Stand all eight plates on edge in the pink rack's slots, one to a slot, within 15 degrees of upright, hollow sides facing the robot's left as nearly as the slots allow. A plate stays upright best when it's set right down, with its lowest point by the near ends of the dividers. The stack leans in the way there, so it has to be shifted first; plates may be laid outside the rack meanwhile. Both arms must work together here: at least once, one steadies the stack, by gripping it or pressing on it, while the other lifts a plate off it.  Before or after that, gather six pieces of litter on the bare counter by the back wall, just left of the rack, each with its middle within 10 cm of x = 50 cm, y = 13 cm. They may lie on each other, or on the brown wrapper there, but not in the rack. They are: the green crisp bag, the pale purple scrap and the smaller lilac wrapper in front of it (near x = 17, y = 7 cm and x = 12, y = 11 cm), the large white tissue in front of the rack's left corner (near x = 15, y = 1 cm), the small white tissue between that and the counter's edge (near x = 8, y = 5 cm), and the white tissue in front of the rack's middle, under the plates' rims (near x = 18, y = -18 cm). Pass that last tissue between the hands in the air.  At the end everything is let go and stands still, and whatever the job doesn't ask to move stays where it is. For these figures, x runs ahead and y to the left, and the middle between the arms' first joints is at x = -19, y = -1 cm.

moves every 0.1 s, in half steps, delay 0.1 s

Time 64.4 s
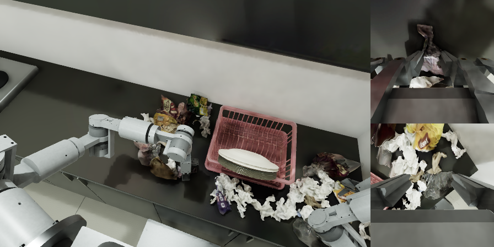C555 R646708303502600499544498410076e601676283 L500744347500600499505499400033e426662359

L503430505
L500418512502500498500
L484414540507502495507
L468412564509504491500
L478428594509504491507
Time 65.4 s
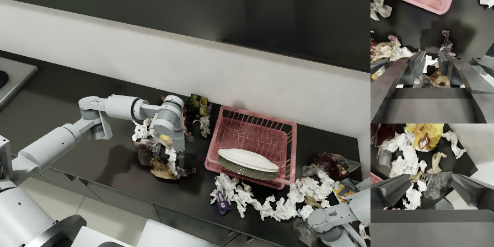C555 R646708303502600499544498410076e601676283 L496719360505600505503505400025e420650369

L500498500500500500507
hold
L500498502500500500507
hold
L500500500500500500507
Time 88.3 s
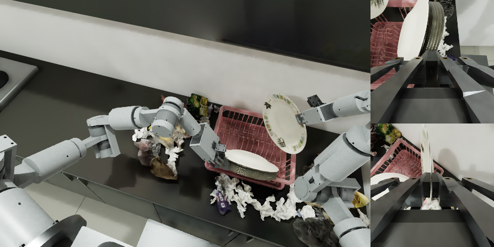C555 R600657362511586550595477520002e585653300 L540701337555582482471499404000e425663359

R531506466512550500498e495532481
R531506466512548500498e496528483
R533506466514546500498
R531506468512546502498
R522504477508534501498
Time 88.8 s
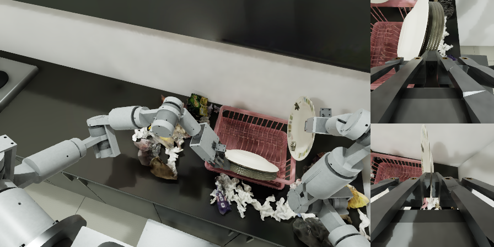C555 R609659353534580549593478471002e582660295 L540701337555582482471499404000e425663359

R514502484506522499498
R507502493504510501498
hold
hold
hold
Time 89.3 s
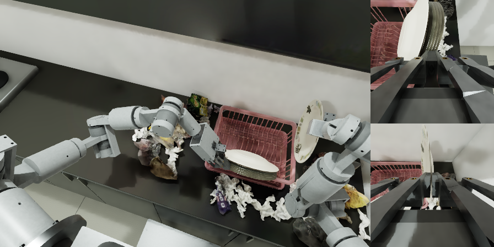C555 R612659350540578547588480458002e581662293 L540701337555582482471499404000e425663359

hold
L488480496502500500514
L477460493502500500513
L483456491510500499525
L493460491518498501515
L513470482536496501519
L532480476555494500512
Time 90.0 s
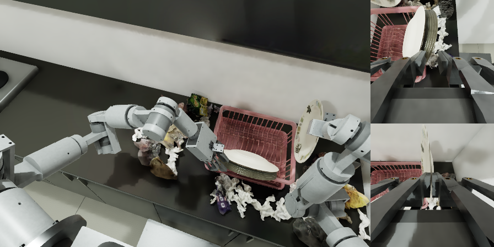C555 R612659350541578547588480458002e581662293 L537692335554584493473510404025e429659360

L538478473561494499517
L541476472561494499512
L538478473559496500516
L534478473555496500511
L533492483536496499509
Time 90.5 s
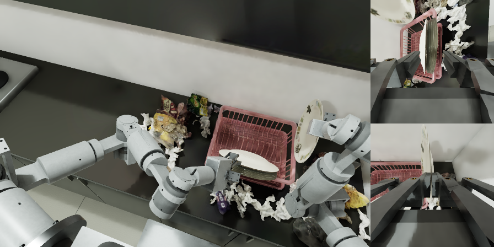C555 R612659350540578547588480458002e581662293 L546688328553575541478558422049e455650348

L533506493520498501505
L529524508508498499500e515482494
L528534516e501486510
L522538528504500501500
L518540529504500499500
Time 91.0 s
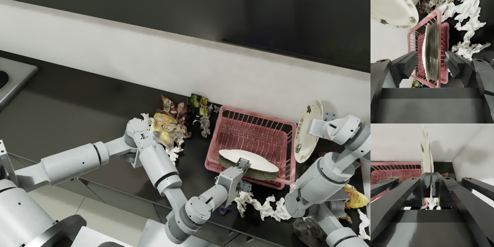C555 R612659350540578547588480458002e581662293 L554693329552568552480569430055e463645342

L515524533
L513506536496500501500
L514484540490498503500e491464533
L515470547483498504500e490452539
L517464551483500504500
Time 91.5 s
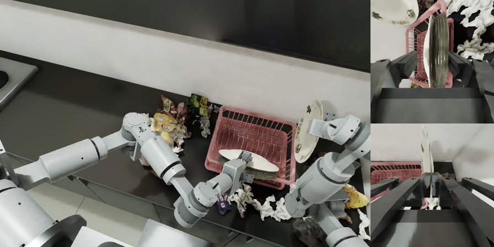C555 R612659350540578547588480458002e581662293 L558696338551571549479565427055e460643347

L517466553483498504500
L517470553481498505500
L517472553481498505500
L515478549483496504460
L512484540486498502460e493462517
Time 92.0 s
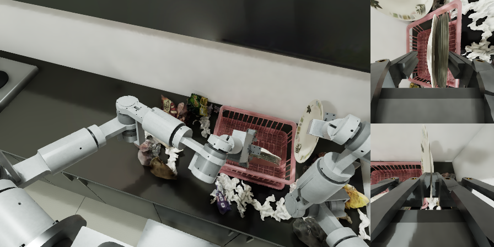C555 R612659350540578547588480458002e581662293 L563688352547581537477551417050e457633354

L507492521492500501460e496474512
L501494506498500500475
L498500498500498500484
L500500498500498500485
L500500500498500500485
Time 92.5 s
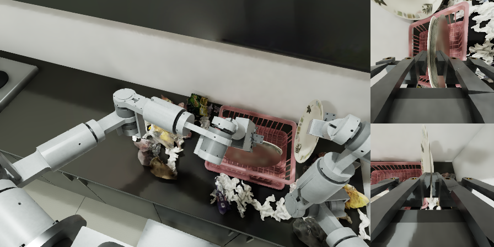C555 R612659350540578547588480458002e581662293 L564685357546582534477548415015e456629357

hold
hold
hold
hold
L500480498
L500458498
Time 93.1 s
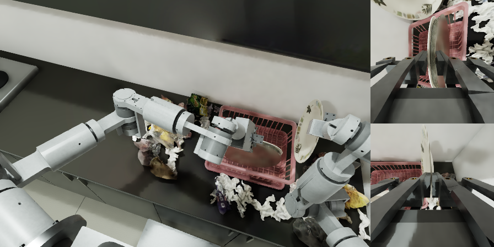C555 R612659350540578547588480458002e581662293 L564685357546582533477547415015e457628357

L498446500
L498440500
L490424499
L482410499
L467416503504504501490
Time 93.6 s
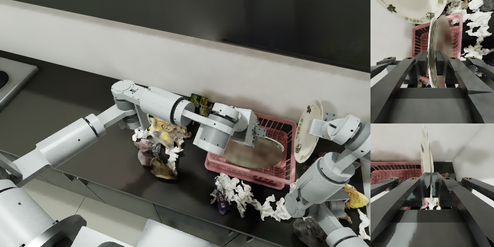C555 R612659350540578547588480458002e581662293 L561671355545583532478545414014e457620358

L455426505504508503490e476448525
L426450511503516508490e451466541
L402468518502522512490
L385484524502526514490
L379490525502526512490
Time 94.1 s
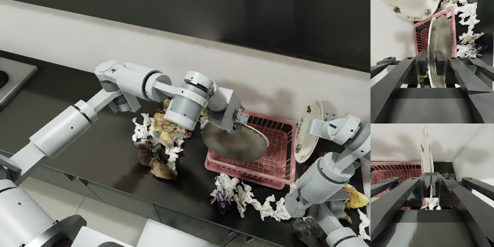C555 R612659350540578547588480458002e581662293 L542657356543586527463544418014e445611367

L375496526502528514490
L375498526502530516490
L377504524502532516490e413520530
L379508523502534516490e418526524
L379512523501534518490
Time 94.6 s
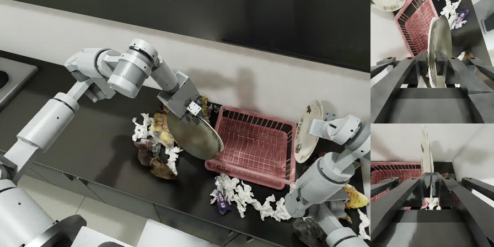C555 R612659350540578547588480458002e581662293 L505657363535593515432536436014e418614379

L381516523501536520490
L381518523501538520490
L381520525501538520490
L381522525501536520490e433526500
L381522525501534520490e438530497
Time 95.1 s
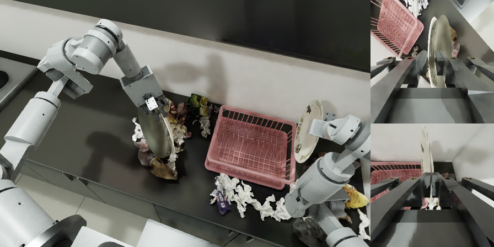C555 R612659350540578547588480458002e581662293 L475662368521598506410522463014e398618382

L379524525501534520490
L379524527501534518490
R479500495 L376526530501534518490
R455502491 L376526530501532518490
R443502490498502500498 L376526530501530518490e426530479
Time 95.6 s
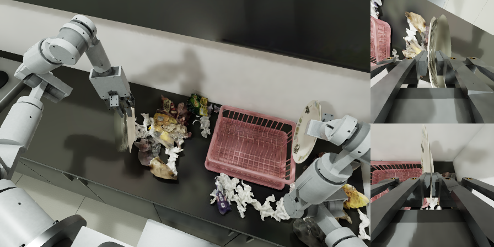C555 R608659350540579547588480457002e579662292 L443668375505600503400505495014e378623379

R439502487 L378526531502530516490e427530473
R443508490 L378530533501530518490
R449514492 L379530537501530518490
R464528497 L387530538500530516490
R478542499e503532476 L394530537500528516490
